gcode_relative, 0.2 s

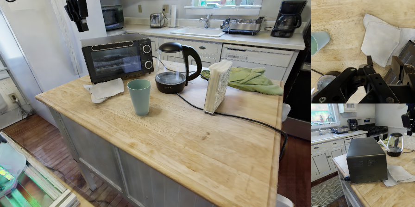R 446 51 303, -2 -18 -98, 18 97 -18, 36. Camera 18 -556 391, 70 46 -55, 53 -85 -4

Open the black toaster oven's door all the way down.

G91 G1 X24.5 Y10.4 Z-8.6 A0.4 B-0.1 C-5.6 S36.4
